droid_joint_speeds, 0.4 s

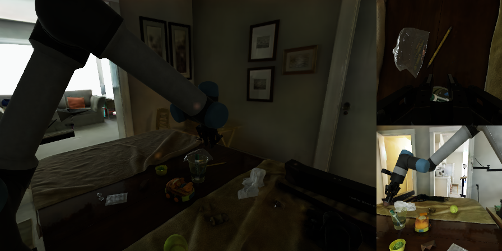R joints -190 -60 96 -143 -71 -14, 717 87 169, 32 27 -91, 16 -96 -23, 23. Camera 121 -455 477, 63 73 -26, 75 -66 -2

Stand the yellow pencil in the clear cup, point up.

[0.34, 0.41, -0.30, -0.15, -0.63, 0.93, 0.73]
